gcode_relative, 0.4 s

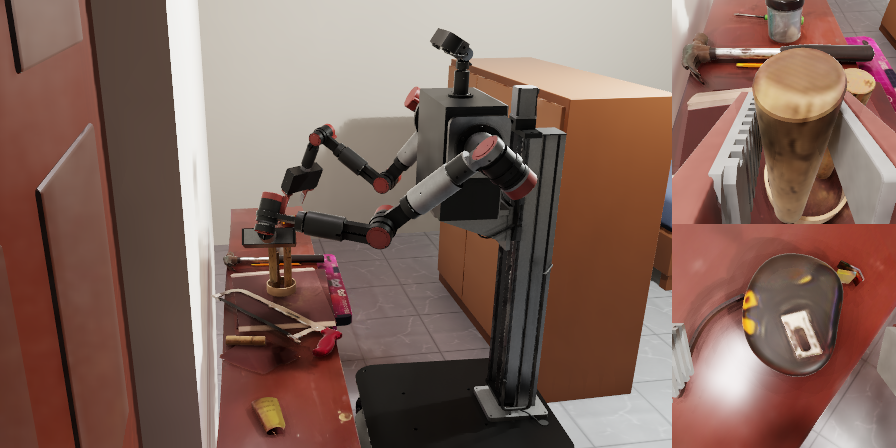R 428 -653 94, 27 -36 -89, -80 -60 -1, 70. L 514 -41 173, -5 -88 -47, -100 6 1, 23. Camera 514 1775 889, -9 -93 -34, -99 10 0

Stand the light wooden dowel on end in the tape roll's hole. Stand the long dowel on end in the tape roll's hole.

T1 G91 G1 X0.0 Y0.0 Z0.0 A0.0 B0.0 C0.0 S69.7
T2 G91 G1 X-0.5 Y-2.7 Z-1.3 A0.0 B0.2 C0.1 S21.3
